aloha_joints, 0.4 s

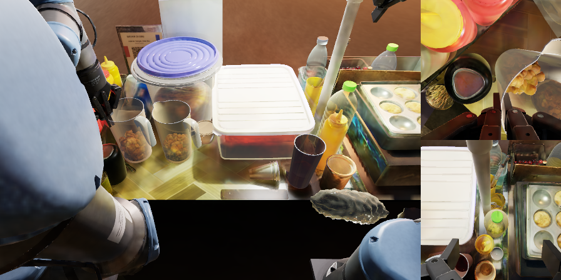R joints -72 -53 -111 -78 82 14, 367 -359 431, 49 1 -87, 1 -100 0, 88. L joints -69 -69 -128 -71 87 -30, 360 277 188, 5 -5 -100, 76 -64 7, 4. Camera -170 -18 628, 72 4 -69, 2 -100 -3
[-1.205, -1.201, -2.241, -1.239, 1.518, -0.519, 0.05, -1.260, -0.923, -1.938, -1.356, 1.437, 0.246, 1.00]

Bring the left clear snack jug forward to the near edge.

[-1.239, -1.143, -2.247, -1.287, 1.519, -0.553, 0.00, -1.260, -0.923, -1.938, -1.356, 1.437, 0.246, 1.00]
